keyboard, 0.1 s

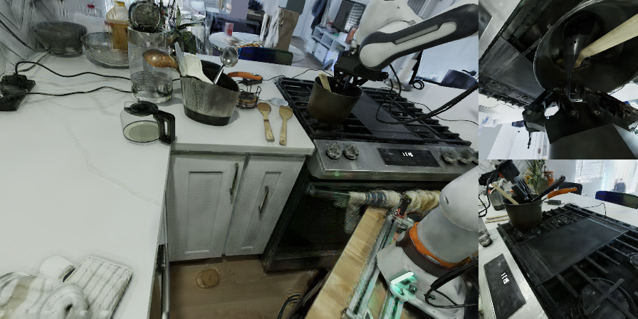R 475 291 902, 21 88 43, -89 -1 45, 36. Camera 447, 10 63 77, 99 -16 0

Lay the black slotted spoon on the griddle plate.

> f2 w1
